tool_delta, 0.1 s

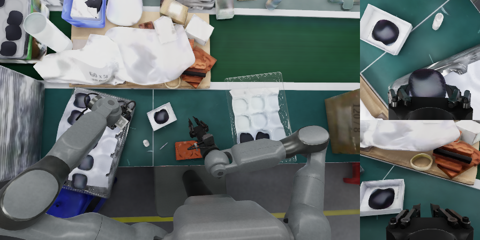R 111 1021 88, -26 73 63, 92 0 38, 23. L -224 992 84, -1 100 0, -61 -1 -79, 75. Camera 1128, 5 100 8, 100 -5 0

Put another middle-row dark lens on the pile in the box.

R500500500500500500501 L527474501500500510487
